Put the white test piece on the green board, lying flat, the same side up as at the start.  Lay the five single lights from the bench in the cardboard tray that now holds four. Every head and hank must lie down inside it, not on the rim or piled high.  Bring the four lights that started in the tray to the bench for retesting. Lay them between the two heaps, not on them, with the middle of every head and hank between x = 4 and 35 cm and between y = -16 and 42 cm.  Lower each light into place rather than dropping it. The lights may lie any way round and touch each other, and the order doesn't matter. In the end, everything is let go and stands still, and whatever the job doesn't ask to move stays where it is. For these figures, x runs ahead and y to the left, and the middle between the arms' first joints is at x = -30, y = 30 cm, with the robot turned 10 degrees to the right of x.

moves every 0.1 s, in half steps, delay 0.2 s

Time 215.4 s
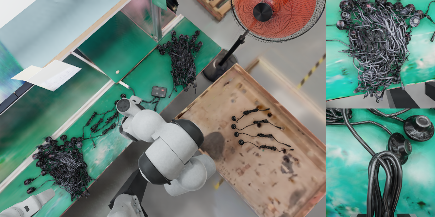C580 R451758285500600500546500589022e509622236 L359702175500600505580497560078e458619111

R536368441497478499490
R533354440499476498490
R533346438500474500490
R535346438500474500490
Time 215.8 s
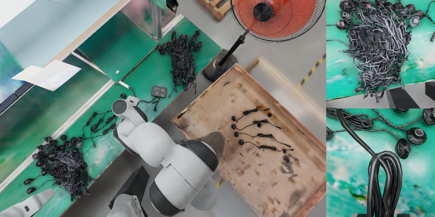C580 R452741281500600499539500592022e517615219 L359702175500600505580497560078e458619111

R539348444501474502490
R544352455501474502490
R555366487499474503490
R565376516497474503490
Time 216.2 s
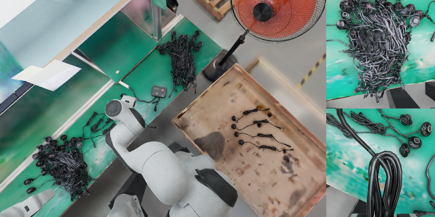C580 R455719276502600501528498596022e527613201 L359702175500600505580497560078e458619111

R567406541495476504490
R565436557494478502490
R560460559494480500490
R559476564495480498490
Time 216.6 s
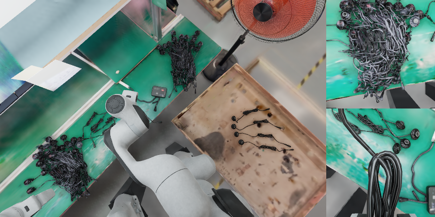C580 R462703282500600502518498598022e533613192 L359702175500600505580497560078e458619111

R557484567495480498490
R551490570495480498490
R548494567495480498490e493494544
R541496561493480499490e493496544
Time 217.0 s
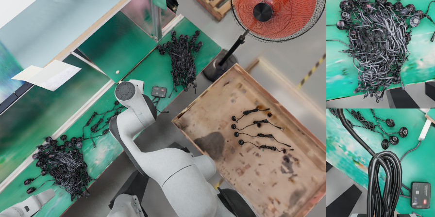C580 R471699292499600503512497599022e534613194 L359702175500600505580497560078e458619111

R534498551493482499490
R525498539493484499490
R518496527495486498490
R511496517495486498490
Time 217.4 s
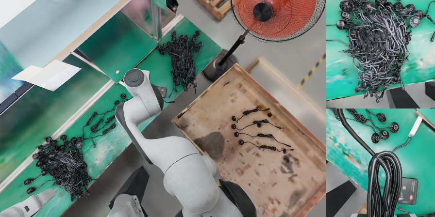C580 R477699302499600503506497600022e533612200 L359702175500600505580497560078e458619111

R511494511495488498490
R512494508493488499490
R515496509493490499490
R515496511495490498490
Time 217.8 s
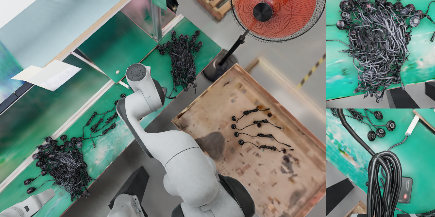C580 R478698306500600503504497600022e532612203 L359702175500600505580497560078e458619111

R515496511496490500490
R513496510496490500490
R510498504496490500490
R509498501496490500490
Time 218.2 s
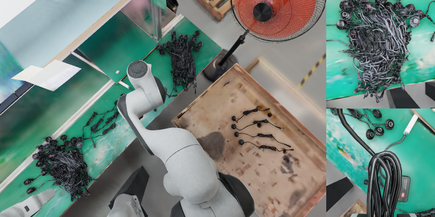C580 R480698308500600502502498600022e532612204 L359702175500600505580497560078e458619111

R507498497496492500490
R507498495496492500490
R507498495496492500490
R507498495496492500490
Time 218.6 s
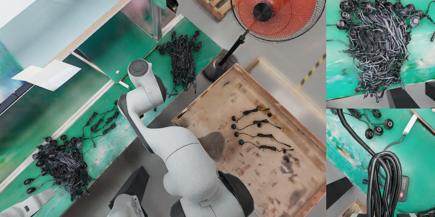C580 R480698309500600502501498600022e532612204 L359702175500600505580497560078e458619111

R506498493496494500490
R502498495
R498498494
R496498495
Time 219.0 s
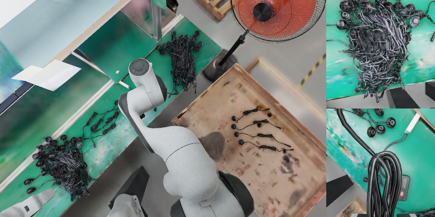C580 R481698309501600501498499600022e531612204 L359702175500600505580497560078e458619111

R494498496
R497500497
hold
hold
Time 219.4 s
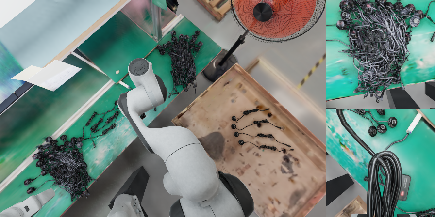C580 R481698308501600501498499600022e531612204 L359702175500600505580497560078e458619111

hold
hold
hold
hold
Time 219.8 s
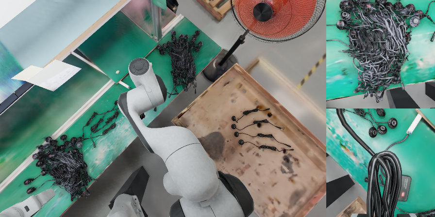C580 R481698308500600500498500600022e531612204 L359702175500600505580497560078e458619111

R529504496500498500490
R559510495500494500490
R577512492500492500490
R594516486500492500490
R603514481502492499490
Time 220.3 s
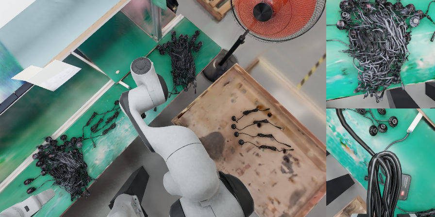C580 R485699309500600499496501600022e532612204 L359702175500600505580497560078e458619111

R605512475504490500490
R606512473506490500490
R608512472508488499490
R604514474507488497490
